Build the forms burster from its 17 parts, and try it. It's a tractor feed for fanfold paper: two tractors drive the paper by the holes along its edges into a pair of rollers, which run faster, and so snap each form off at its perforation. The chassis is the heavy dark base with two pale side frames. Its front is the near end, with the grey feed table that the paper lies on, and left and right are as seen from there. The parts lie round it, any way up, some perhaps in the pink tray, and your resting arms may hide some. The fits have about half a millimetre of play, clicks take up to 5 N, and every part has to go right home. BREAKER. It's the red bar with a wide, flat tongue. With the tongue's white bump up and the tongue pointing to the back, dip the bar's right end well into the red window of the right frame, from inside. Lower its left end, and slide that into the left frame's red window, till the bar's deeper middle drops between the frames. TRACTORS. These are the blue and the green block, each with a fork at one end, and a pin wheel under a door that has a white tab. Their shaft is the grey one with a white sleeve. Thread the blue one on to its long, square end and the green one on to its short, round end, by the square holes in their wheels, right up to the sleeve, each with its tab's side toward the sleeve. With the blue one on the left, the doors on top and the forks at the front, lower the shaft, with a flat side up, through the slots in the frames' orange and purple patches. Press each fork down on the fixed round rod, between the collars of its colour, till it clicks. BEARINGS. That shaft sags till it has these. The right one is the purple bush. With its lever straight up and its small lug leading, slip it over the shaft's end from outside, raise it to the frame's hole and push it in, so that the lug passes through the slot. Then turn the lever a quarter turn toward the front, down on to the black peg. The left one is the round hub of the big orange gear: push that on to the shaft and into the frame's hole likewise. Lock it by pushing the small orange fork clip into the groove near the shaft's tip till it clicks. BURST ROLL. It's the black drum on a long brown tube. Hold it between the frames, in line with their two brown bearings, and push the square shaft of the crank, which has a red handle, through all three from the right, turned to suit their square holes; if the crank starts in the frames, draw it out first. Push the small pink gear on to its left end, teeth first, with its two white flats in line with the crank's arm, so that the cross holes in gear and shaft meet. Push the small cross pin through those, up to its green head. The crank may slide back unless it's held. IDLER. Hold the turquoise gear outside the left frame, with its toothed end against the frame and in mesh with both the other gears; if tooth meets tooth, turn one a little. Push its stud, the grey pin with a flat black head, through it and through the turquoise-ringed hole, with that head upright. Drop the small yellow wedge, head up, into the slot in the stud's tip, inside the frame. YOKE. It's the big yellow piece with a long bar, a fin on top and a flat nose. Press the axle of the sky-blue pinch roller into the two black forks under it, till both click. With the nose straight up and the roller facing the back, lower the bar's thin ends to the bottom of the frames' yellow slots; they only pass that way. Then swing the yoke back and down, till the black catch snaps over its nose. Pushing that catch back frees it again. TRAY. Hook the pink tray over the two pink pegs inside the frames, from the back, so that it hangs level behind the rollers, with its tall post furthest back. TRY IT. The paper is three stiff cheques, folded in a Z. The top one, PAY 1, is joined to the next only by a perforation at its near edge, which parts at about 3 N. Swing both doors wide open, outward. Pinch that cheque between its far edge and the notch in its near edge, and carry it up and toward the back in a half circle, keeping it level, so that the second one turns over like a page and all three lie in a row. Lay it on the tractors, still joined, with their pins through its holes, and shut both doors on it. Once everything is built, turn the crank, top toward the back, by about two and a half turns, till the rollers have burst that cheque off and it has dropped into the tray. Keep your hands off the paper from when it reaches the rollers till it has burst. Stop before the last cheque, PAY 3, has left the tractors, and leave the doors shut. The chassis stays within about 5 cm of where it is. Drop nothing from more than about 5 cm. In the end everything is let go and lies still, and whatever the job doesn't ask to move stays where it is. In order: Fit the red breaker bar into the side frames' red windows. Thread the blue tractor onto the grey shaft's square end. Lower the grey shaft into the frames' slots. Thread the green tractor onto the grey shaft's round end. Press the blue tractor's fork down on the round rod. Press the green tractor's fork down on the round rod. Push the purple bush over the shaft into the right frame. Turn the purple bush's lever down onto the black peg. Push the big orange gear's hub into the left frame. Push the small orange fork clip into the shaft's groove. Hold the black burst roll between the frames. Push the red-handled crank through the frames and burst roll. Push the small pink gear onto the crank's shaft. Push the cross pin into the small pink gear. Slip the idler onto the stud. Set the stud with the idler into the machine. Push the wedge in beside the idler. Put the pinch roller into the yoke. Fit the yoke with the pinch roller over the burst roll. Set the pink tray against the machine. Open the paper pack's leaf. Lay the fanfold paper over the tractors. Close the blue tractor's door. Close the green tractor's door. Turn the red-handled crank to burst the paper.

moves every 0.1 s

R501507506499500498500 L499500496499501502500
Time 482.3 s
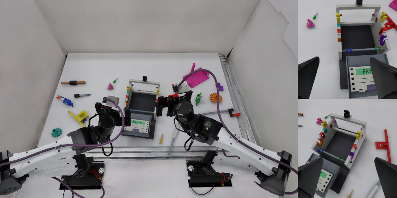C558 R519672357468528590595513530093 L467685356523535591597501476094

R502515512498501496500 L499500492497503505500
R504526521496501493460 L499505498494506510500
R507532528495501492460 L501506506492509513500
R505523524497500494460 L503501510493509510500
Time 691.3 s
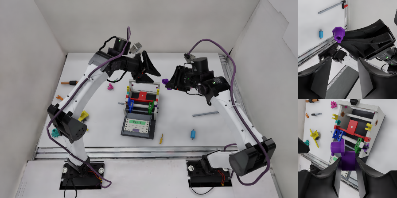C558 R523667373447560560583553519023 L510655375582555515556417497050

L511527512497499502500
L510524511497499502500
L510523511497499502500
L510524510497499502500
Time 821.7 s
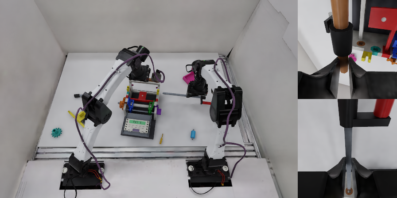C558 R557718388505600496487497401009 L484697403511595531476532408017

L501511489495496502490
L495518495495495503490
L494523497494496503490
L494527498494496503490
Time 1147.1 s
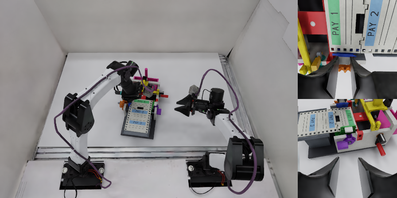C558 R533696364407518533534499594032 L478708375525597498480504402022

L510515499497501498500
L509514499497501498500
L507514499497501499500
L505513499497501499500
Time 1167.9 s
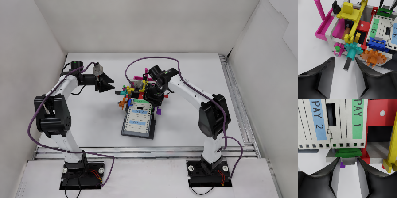C558 R505707373459591509516498599029 L456694395593531519518507402037

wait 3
R498498500
R496497500
R494496500501499501500
R494498499
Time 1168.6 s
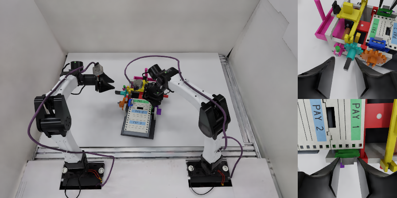C558 R504706374458590510516497599029 L456694395593531519518507402037

R494501498
R493501499
R492502500
R490502500
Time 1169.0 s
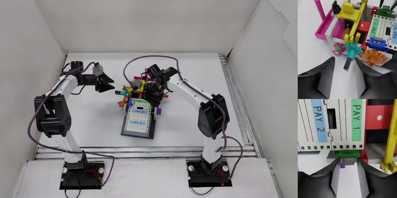C558 R503705374459591510516497599029 L456694395593531519518507402037

R489503500
R488504500
R489505500
R489507500
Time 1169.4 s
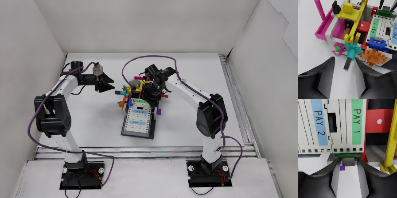C558 R501706374459591510516497599029 L456694395593531519518507402037

R489508501
R489509502
R489510502
R489510503
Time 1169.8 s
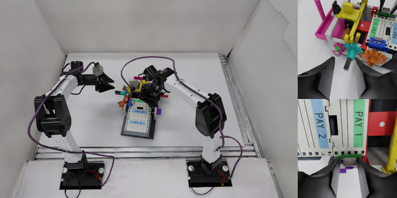C558 R500707373459591509516498599029 L456694395593531519518507402037

R491510503
R492510503
R492510502
R493510502
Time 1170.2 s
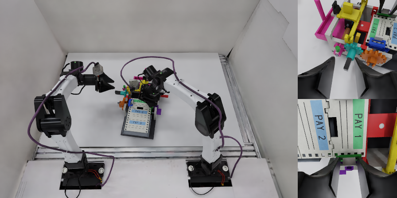C558 R500707373459591509516497599029 L456694395593531519518507402037

R493510502
R494510501
R494510501
R495509501
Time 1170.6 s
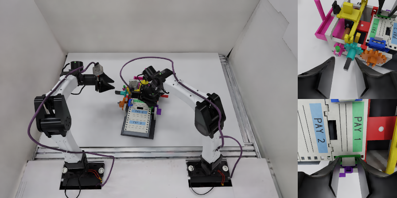C558 R498708374458590510516496599029 L456694395593531519518507402037

R497507500
R499504500
R500502499
R500501499
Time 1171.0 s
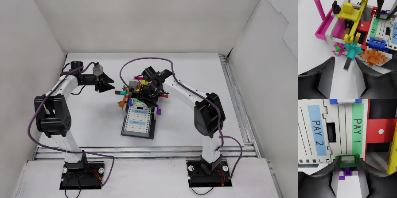C558 R498710374458590510515496599029 L456694395593531519518507402037

R500501498
R500501499
R500501499
R500501499
R501501499
R500501499
hold
R500500500
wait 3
R500498500500500500508
R500495500500500500508
R501491499500500500507
R502487497
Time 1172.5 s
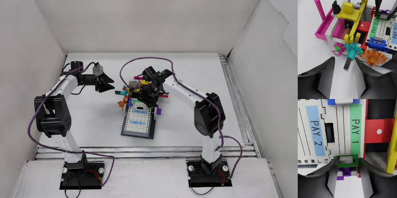C558 R498709375458590511516495599036 L456694395593531519518507402037

R503481497
R505475497
R505468496
R506462497
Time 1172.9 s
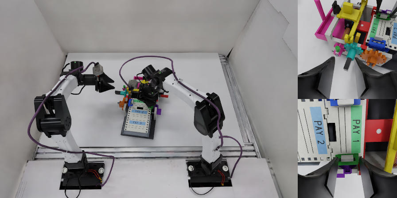C558 R497706375457590510515497599037 L456694395593531519518507402037

R511458502500500502500
R518457506499499504500
R530467513497498507500
R541478520497498510500
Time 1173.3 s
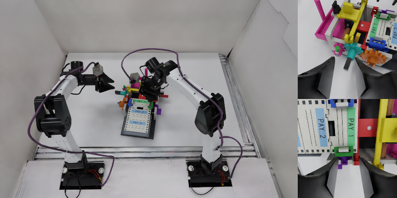C558 R500698378452587509515499599037 L456694395593531519518507402037

R543486521497498511500
R541489519499497514500
R539491514500496516500
R536493511501495517500
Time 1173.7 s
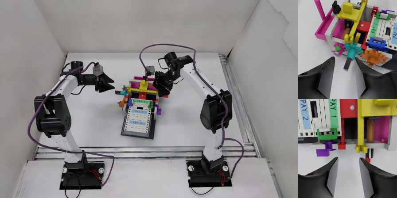C558 R514699385442581505517506598037 L456694395593531519518507402037

R536488516506496519500
R535485518510497520500
R531484516511497519500
R529491515513497518500
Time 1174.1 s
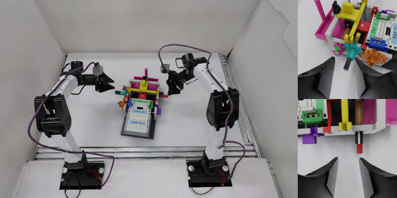C558 R526703391430571507518508598037 L456694395593531519518507402037

R525497514514498517500
R522503512514498515500
R514508509513498511500
R505508509512498507500
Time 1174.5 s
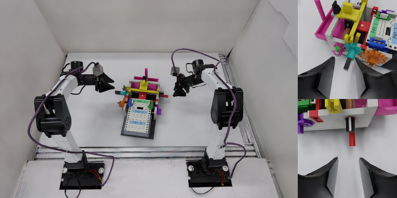C558 R533711393422561511518505598037 L456694395593531519518507402037

R499510505510497505500
R498508505508498503500
R496506505507499502500
R495505504505499502500
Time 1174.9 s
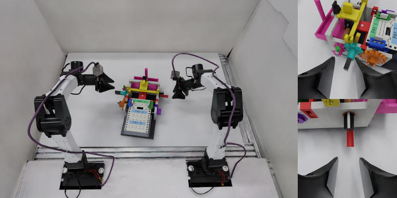C558 R532716394421559514517500599037 L456694395593531519518507402037

R494504503504499501500
R495502503
R494500501
R493500499
